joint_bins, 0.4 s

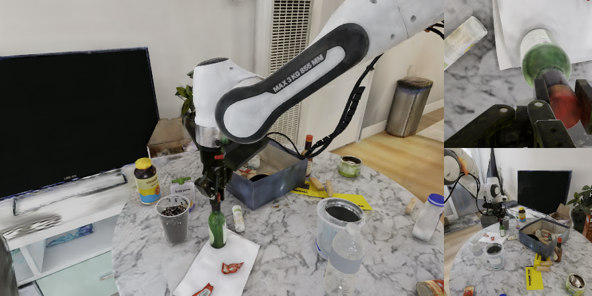R joints 7 43 17 -85 -15 127 19, 674 251 167, 1 -1 -100, -17 99 -1, 25. Camera 267 612 584, 65 -61 -44, -69 -72 -2

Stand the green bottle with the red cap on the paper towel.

128 127 128 127 128 130 128 140
